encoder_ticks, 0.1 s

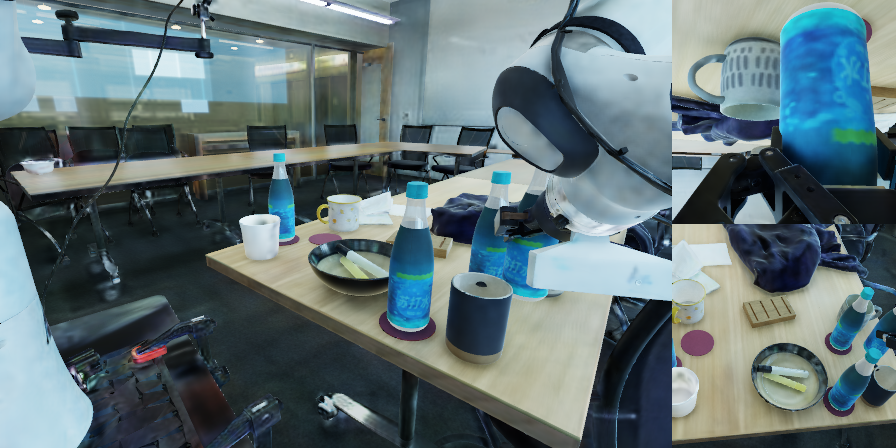R joints -28 29 0 -115 84 129 -136, 645 -174 145, 64 53 -56, -63 77 0, 66. Camera 91 -380 325, 60 74 -30, 78 -62 0
1726,2374,2048,741,3005,3520,502,66

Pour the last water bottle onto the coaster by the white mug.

1728,2374,2045,747,3001,3517,508,26
